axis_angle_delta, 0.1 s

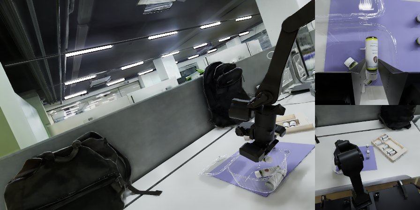R 338 48 57, 41 -8 -91, -7 -100 6, 21. Camera -24 583 398, 86 -51 -6, -49 -78 -38

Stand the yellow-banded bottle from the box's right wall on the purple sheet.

position: -0.1 0.2 1.3; rotation: 0.59 -0.25 -0.77 9.4; gripper: 1.5
